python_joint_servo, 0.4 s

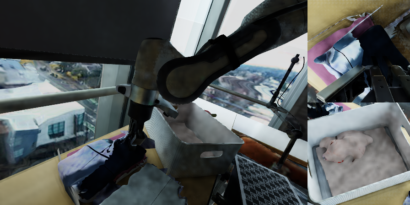R joints 5 45 17 -94 -17 136 -26, 638 233 79, -2 1 -100, -83 56 3, 13. Camera 376 561 408, 53 -77 -35, -74 -62 25
arm.servo_j([0.081, 0.785, 0.299, -1.640, -0.293, 2.373, -0.457])
arm.gripper.move(0.013)

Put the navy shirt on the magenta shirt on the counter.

arm.servo_j([0.095, 0.788, 0.284, -1.634, -0.314, 2.386, -0.440])
arm.gripper.move(0.056)
